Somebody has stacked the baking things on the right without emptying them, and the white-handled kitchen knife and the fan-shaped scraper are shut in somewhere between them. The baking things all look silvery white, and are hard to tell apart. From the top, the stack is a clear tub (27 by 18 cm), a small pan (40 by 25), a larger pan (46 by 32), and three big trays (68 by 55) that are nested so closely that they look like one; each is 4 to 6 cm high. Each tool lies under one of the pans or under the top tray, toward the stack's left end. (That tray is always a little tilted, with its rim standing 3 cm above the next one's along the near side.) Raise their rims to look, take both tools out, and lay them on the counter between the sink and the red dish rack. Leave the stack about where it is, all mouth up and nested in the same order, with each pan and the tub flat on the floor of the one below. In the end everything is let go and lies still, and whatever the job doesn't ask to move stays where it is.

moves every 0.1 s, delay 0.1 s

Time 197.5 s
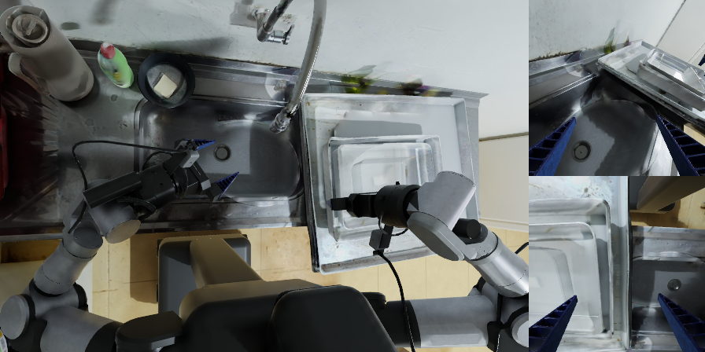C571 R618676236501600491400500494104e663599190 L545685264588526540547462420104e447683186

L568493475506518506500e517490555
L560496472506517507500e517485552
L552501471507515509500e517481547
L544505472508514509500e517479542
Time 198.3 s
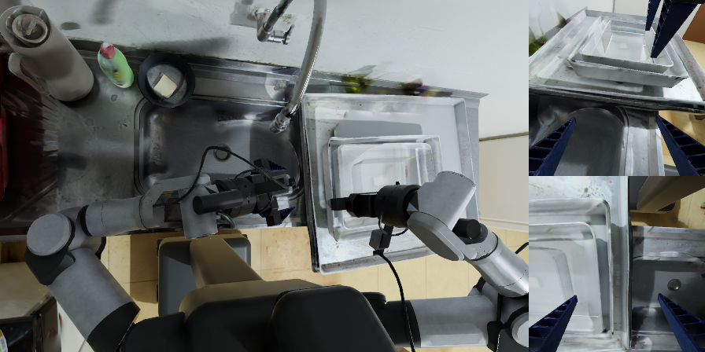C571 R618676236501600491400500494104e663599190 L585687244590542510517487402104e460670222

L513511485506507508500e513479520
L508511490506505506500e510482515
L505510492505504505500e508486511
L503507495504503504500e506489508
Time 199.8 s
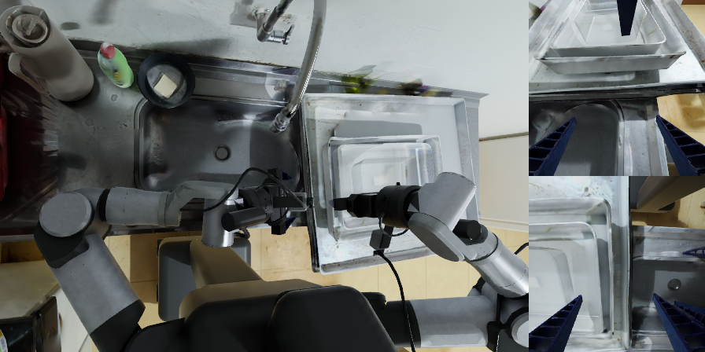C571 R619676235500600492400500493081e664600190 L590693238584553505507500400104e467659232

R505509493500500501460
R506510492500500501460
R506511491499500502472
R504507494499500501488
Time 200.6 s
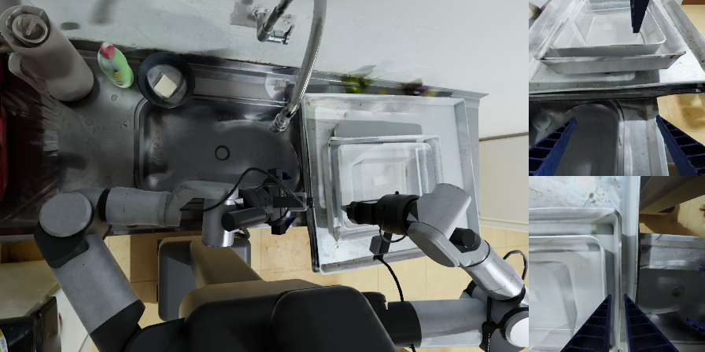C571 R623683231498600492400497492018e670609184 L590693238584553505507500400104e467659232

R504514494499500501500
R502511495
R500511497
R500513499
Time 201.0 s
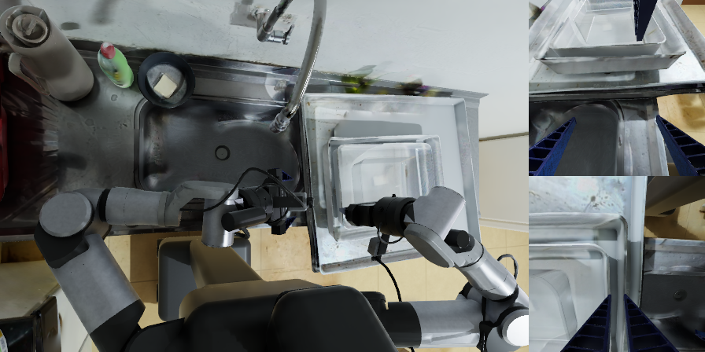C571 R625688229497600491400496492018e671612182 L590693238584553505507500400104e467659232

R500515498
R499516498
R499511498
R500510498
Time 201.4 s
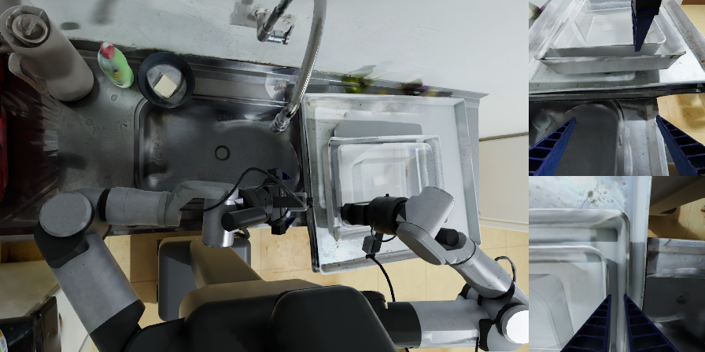C571 R625693229497600491400496492018e671613183 L590693238584553505507500400104e467659232

R500513499
R499515498
R500514498
R500513498
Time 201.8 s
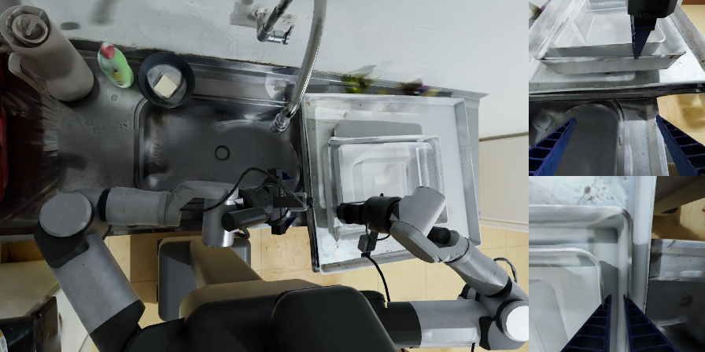C571 R625698229497600492400496492017e671612183 L590693238584553505507500400104e467659232

R500512498
R500507498500500501483
R500503499500500501483
R499501499500500500493
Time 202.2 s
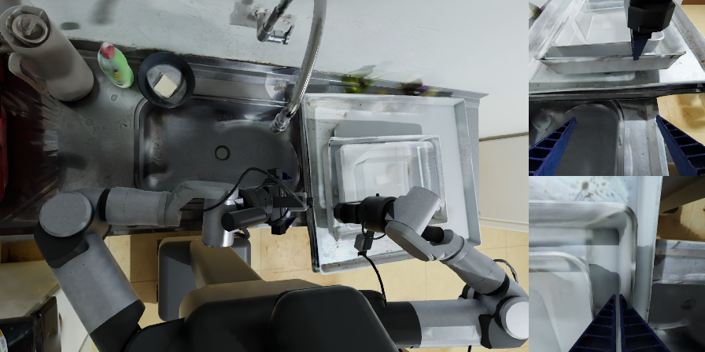C571 R625702229496600492400495492006e671612184 L590693238584553505507500400104e467659232

R500500499500500500495
R500498499499500501495
R500495500499500502495
R502492501
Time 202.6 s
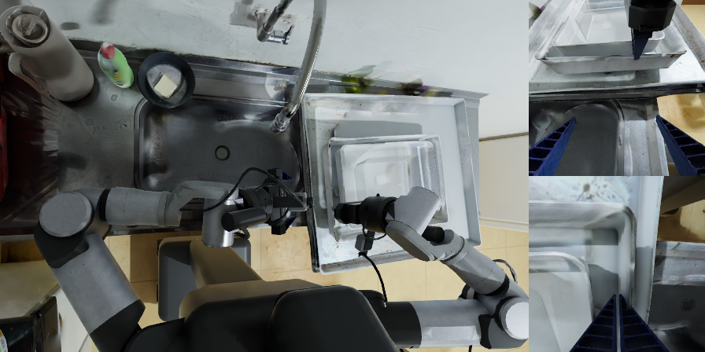C571 R625701228496599491400495492006e671613183 L590693238584553505507500400104e467659232

R505490502501501503495
R509491503501501503495
R511493504
R511494504
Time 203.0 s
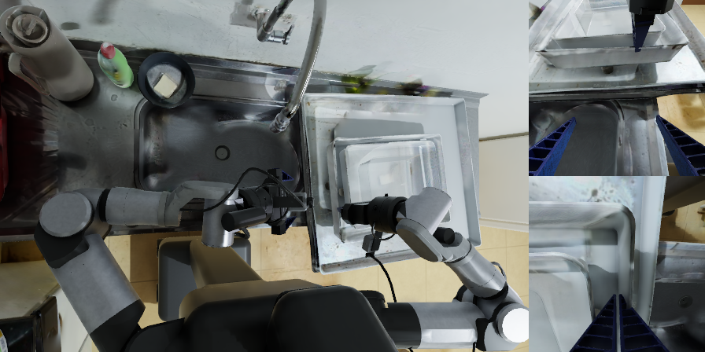C571 R628698228493599490401492492006e673617179 L590693238584553505507500400104e467659232

R511494503500501502495
R512494503
R513495503501501502495
R511495503
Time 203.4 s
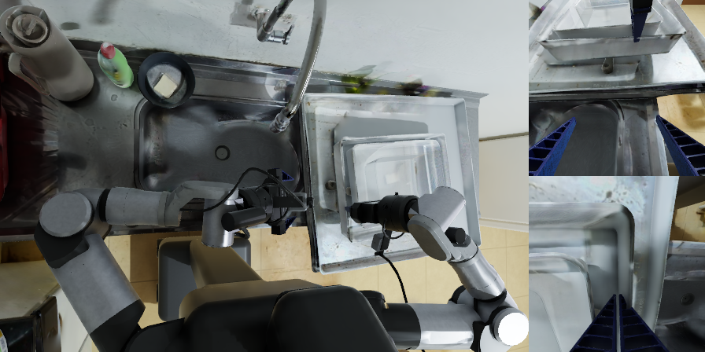C571 R633696229492599490401491492006e674621176 L590693238584553505507500400104e467659232

R511495504e500500493
R512495504500500502495e499496494
R512496503
R511497502
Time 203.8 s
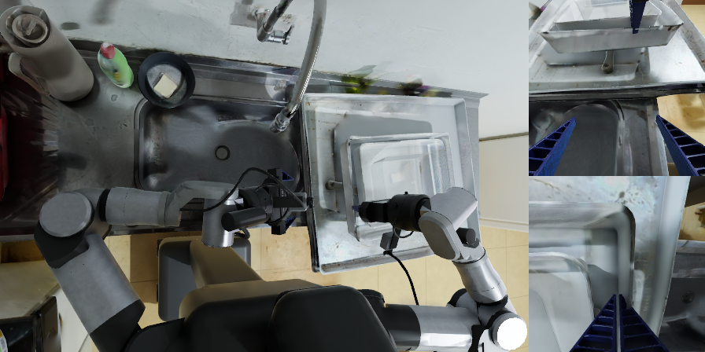C571 R638695230490599490401489491006e674622174 L590693238584553505507500400104e467659232

R509497501
R508497501
R507497502501501501495e499495495
R507497502e498493495
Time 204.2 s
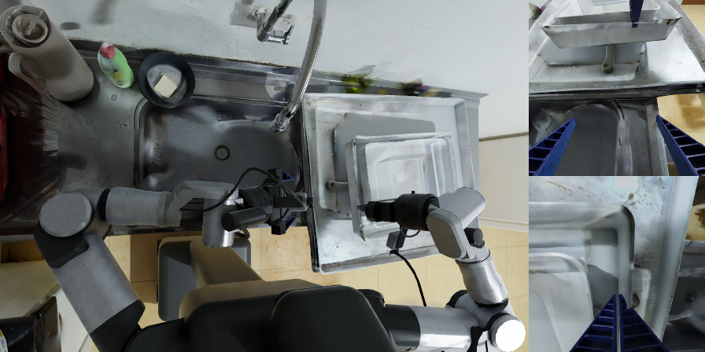C571 R642694230489599490401489492006e675622172 L590693238584553505507500400104e467659232

R506497502
R506498502500501501495
R505498501
R504498501
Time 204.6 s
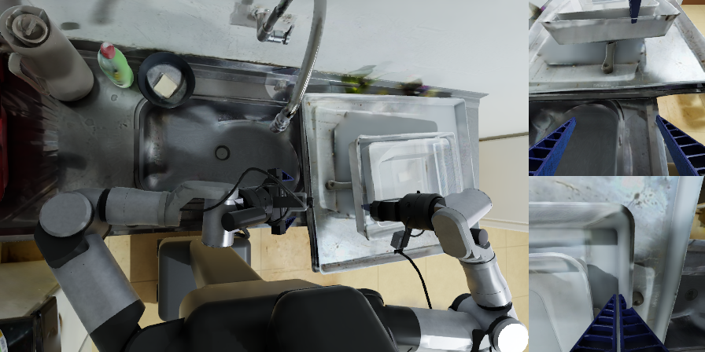C571 R645693230489599490401488492006e674621171 L590693238584553505507500400104e467659232

R503498501
R503497501500501502495e498493497
R503497500e498491497
R503498501
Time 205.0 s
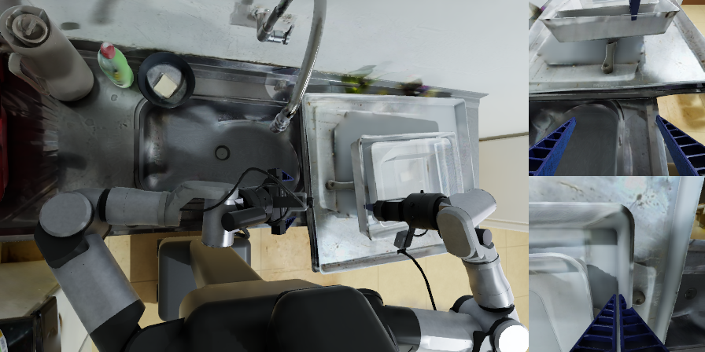C571 R646692230487599490401487492006e674620170 L590693238584553505507500400104e467659232

R503499501
R502498501
R502498501
R502498501
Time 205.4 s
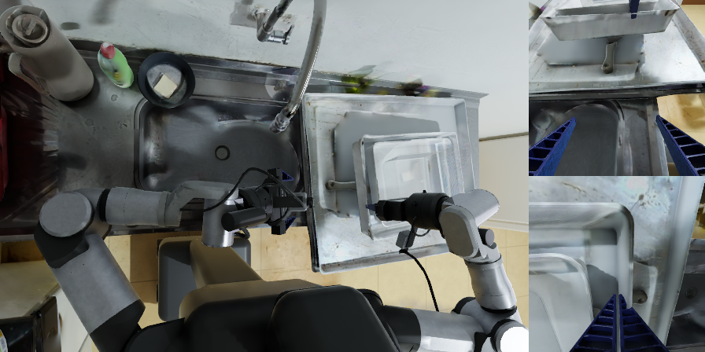C571 R647692230487599490401486492006e674619170 L590693238584553505507500400104e467659232

R502498501
R501498501e498494499
R502496501500500502495e498493498
R503495501
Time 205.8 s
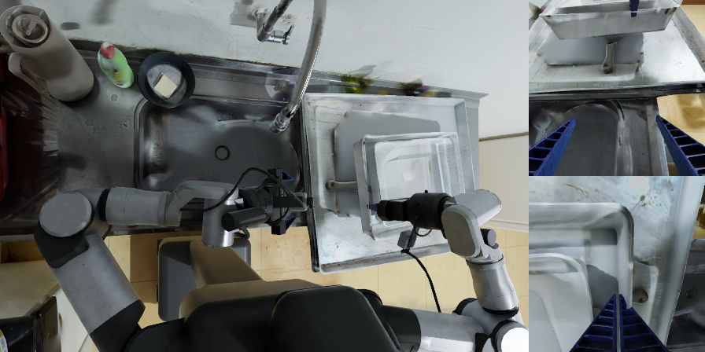C571 R648691230487599490401486492006e673618170 L590693238584553505507500400104e467659232

R503496501
R501498501
hold
hold
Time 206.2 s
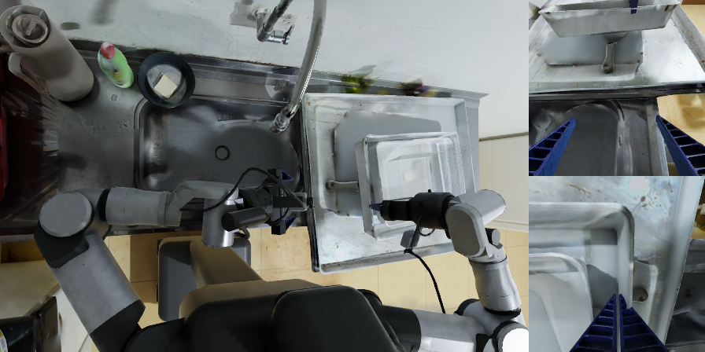C571 R649690230486598490401485492006e673617170 L590693238584553505507500400104e467659232

hold
L508500501500502499500e505497504
L522500504500506497500e516490511
L524501507501506497500e518487513
L512502507e510492507
L502501502
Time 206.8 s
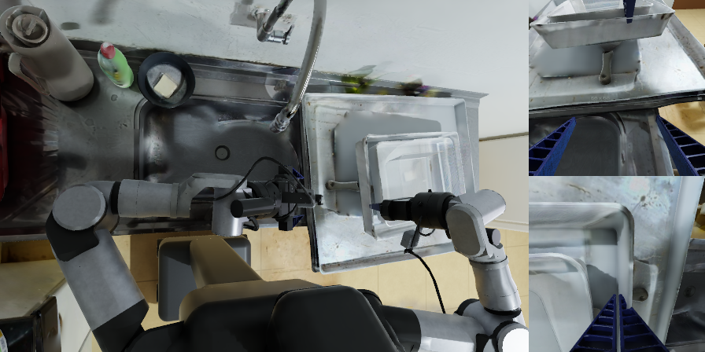C571 R649690231486598490401485492006e673617170 L597692239586550500500500400104e472656235

hold
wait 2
L504501500499501500500e503499502
L514503500497501500500e513498506
L527507502496501500500e526496510
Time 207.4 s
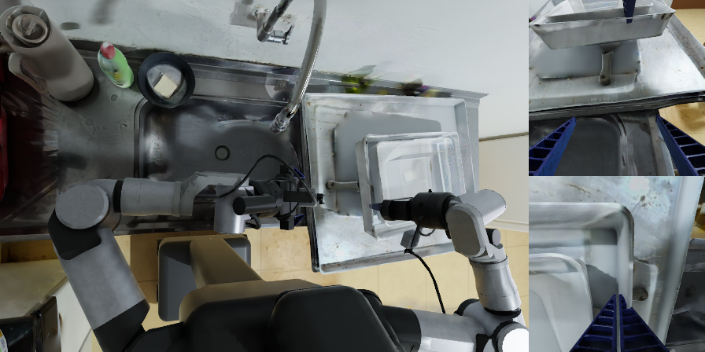C571 R649690231486598490401485492006e673617170 L599693239586550499499499400104e474655236

L537511502496502500500e537493512
L544515504496502500500e546490512
L548518506498501501500e553487510
L548520509500500503500e556485506
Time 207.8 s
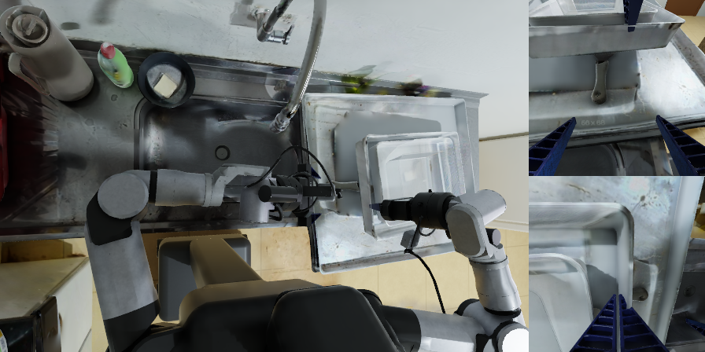C571 R649690231486598490401485492006e673617170 L615697239587549493497492400104e490652240

L546519511502500503500e555484501
L541516515505499502500e550484497
L533513516506498502500e542486494
L524509514506498502500e532490494
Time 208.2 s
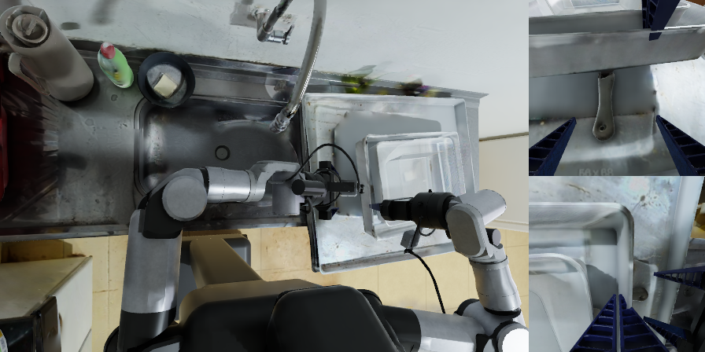C571 R649690231486598490401485492006e673617170 L633704242585552495497495400104e510647240

L515505510504499501500e519494495
L506502505e508497498
L501500503
L500500501
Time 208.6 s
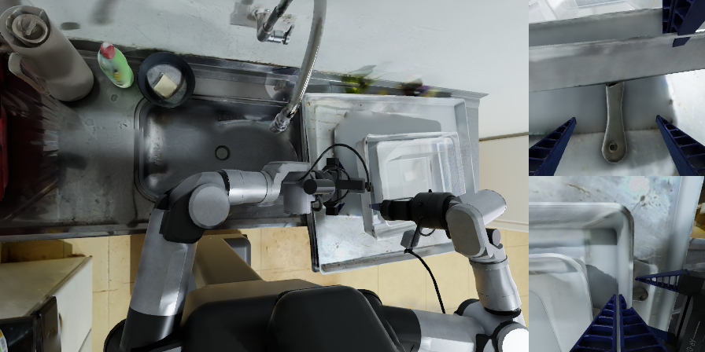C571 R649690231486598490401485492006e673617170 L639706245585553498498499400104e518644239

hold
hold
L503505501501500500460
L507510501501500500460
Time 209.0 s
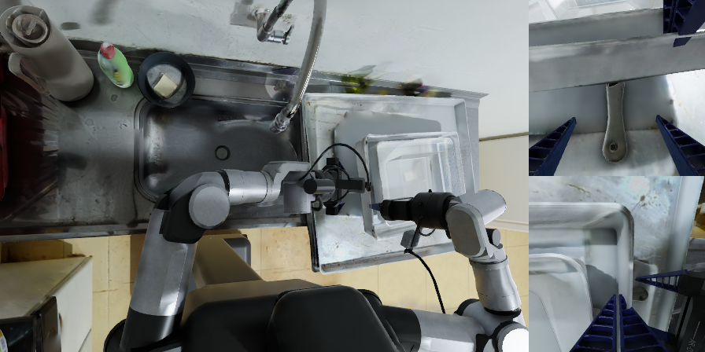C571 R649690231486598490401485492006e673617170 L639706245585553498498500400097e519645238

L508513500500500500468
L508513501499500500487
L506509502
L504507501
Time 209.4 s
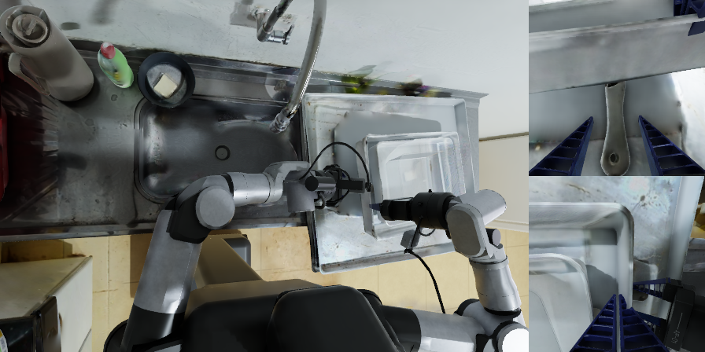C571 R649690231486598490401485492006e673617170 L642710245585553498497500400059e522649237

L503507501
L501506500500499500460
L500503500500499500460
L500500499501501500460
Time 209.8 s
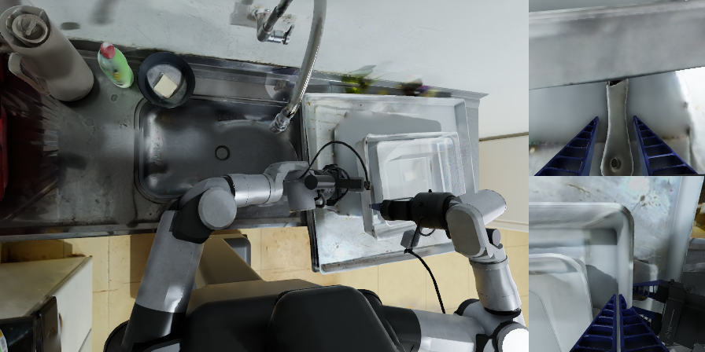C571 R649690231486598490401485492006e673617170 L643713246585553499499500400040e523651236

L500500499500501500467
L500500499499500500467
L500500500500499500467
L498495500
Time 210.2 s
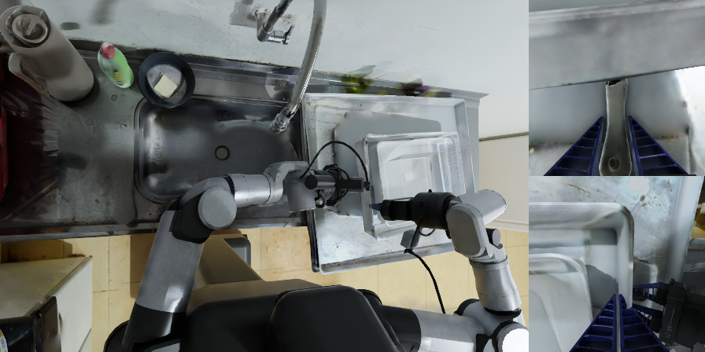C571 R649690231486598490401485492006e673617170 L643713246585553499499500400034e523650236

L497490499
L491484500500500504490
L485482499500501507490
L481480500501501507490
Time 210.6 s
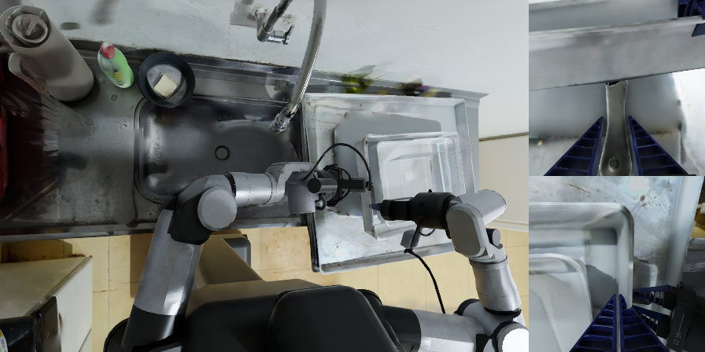C571 R649690231486598490401485492006e673617170 L640709246582557499499500400034e521645237

L480480500500500507490
L488487499500500505490
L497494499
hold
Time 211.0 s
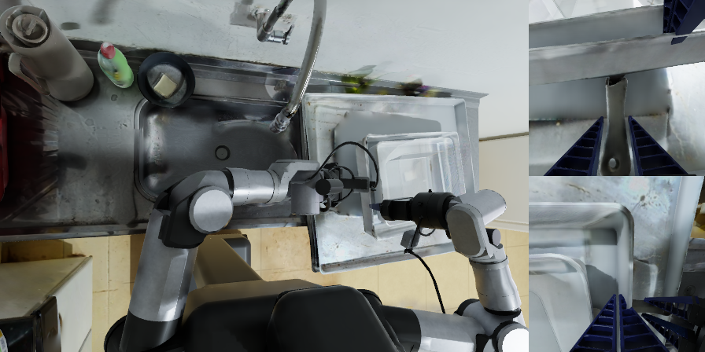C571 R649690231486598490401485492006e673617170 L634703246578563499498500400034e518636239

hold
hold
L496498502e495502502
L484494508498500499490e481507505
L466491515496501499490e462514509
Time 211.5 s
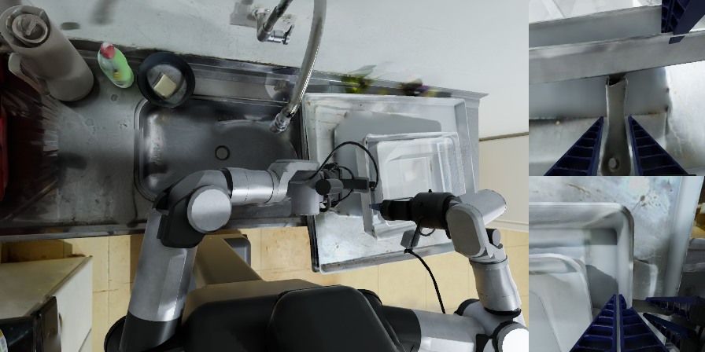C571 R649690231486598490401485492006e673617170 L632702246578563498498500400034e515637240

L449488521496501500490e446520508
L436486522497502499490e436524503
L426487521498504498490e431524496
L422491516500505499490e433522489
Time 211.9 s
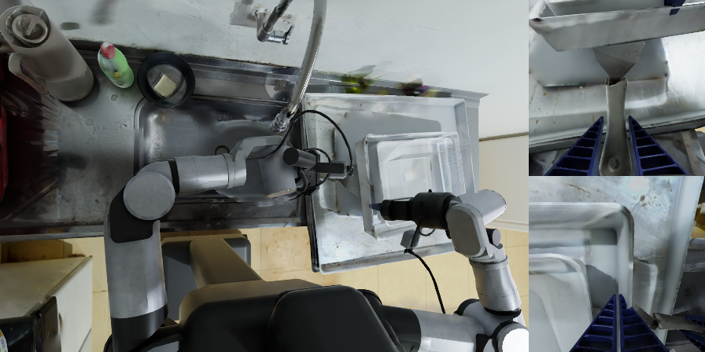C571 R649690231486598490401485492006e673617170 L610697255577563493494497400034e494644242

L426494511502505500490e442518484
L440496504503505500490e455513484
L463498502502503500490e473507489
L486499499e490503496
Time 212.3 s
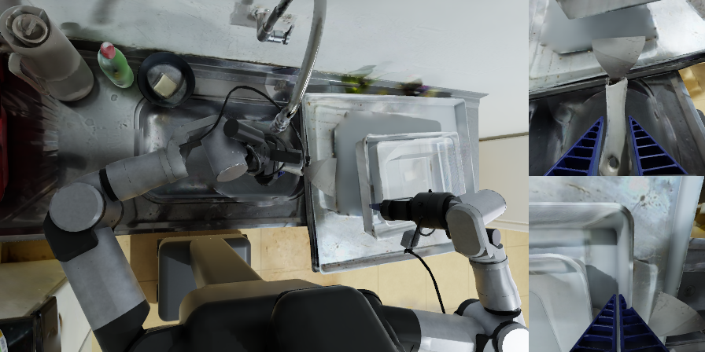C571 R649690231486598490401485492006e673617170 L582696260577564490487500401034e473651237

L498499499
hold
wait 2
L500500499e500501500
L500498497499500498490e498505498
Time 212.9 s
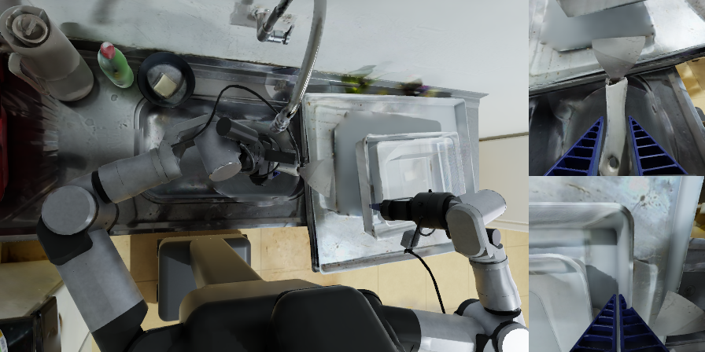C571 R649690231486598490401485492006e673617170 L581695259577563490486500401034e470652236

L500497494497500496490e496512495
L499495492496499494490e494518492
L499492491496499492490e492524488
L496490492496498490490e490528484
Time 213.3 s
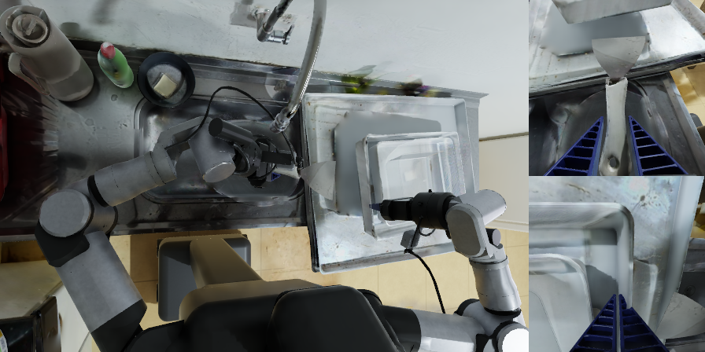C571 R649690231486598490401485492006e673617170 L580693257581558488487497401034e468657233

L492489495496496489490e488531479
L487489498496494489490e486533475
L481489500496492488490e485534469
L474490504496490488490e484534464
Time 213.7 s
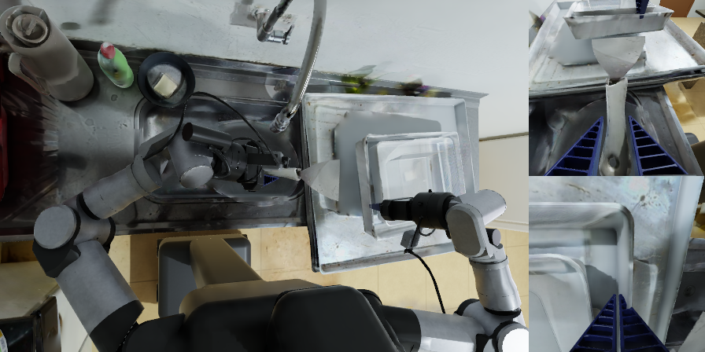C571 R649690231486598490401485492006e673617170 L576689256589544490493493400034e463669224

L466493508497488490490e485533459
L458496510498486491490e486531454
L451501510499485493490e486527449
L444507510499483496490e487522445
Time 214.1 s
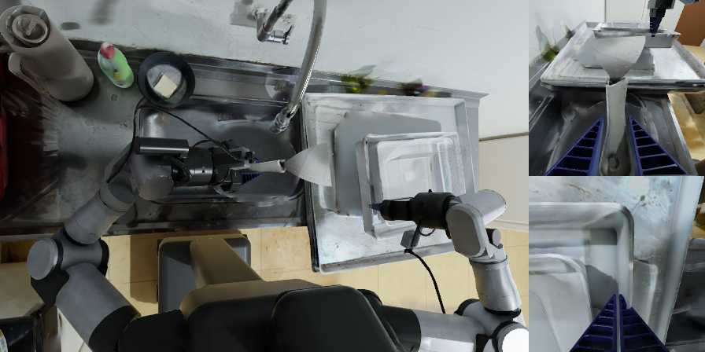C571 R649690231486598490401485492006e673617170 L561687259595531505509489401034e457682207

L438511508499481498490e488518442
L434515503499481500490e490512439
L431518498499481503490e492507439
L430520493498481506490e494501440
